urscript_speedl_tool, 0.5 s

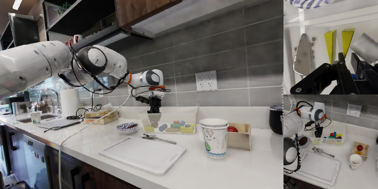R 50 235 837, -19 95 -26, 56 32 76, 17. Camera 268, -1 5 100, 99 11 0

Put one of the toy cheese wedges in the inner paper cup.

speedl(in_tool([-0.001, 0.001, 0.003, 0.00, 0.00, 0.00]), a=5)
rq_move(202)
